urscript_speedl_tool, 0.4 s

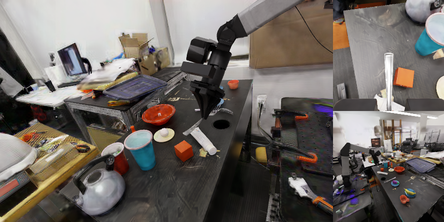R 64 288 452, -52 77 -37, -67 -11 73, 5. Camera 439, -11 47 88, 97 22 0

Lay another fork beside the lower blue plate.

speedl(in_tool([-0.099, 0.081, -0.071, -0.25, -0.04, 0.34]), a=5)
rq_move(255)
